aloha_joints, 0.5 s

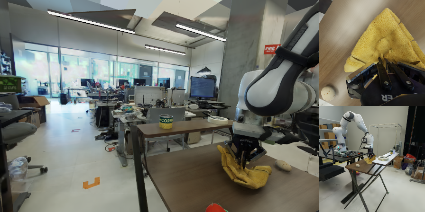R joints 10 40 -5 -119 7 159 43, 568 43 50, 0 0 -100, 69 72 0, 10. Camera 292 517 329, 90 -40 -16, -40 -91 6
[0.176, 0.693, -0.092, -2.079, 0.129, 2.774, 0.754, 0.12]

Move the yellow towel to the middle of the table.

[0.183, 0.687, -0.097, -2.088, 0.126, 2.776, 0.754, 0.59]
